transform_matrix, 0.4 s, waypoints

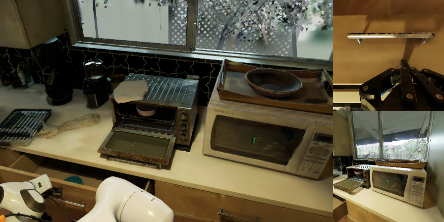R 136 490 -71, 67 5 -74, -7 100 0, 0. Camera -362 -245 862, 77 30 -56, 36 -93 0
matrix: -0.735 -0.074 0.674 0.136 -0.051 0.997 0.053 0.490 -0.676 0.004 -0.737 -0.071; gripper: 0.000

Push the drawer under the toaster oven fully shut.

matrix: -0.739 -0.068 0.670 0.234 -0.049 0.998 0.047 0.506 -0.672 0.002 -0.741 -0.073
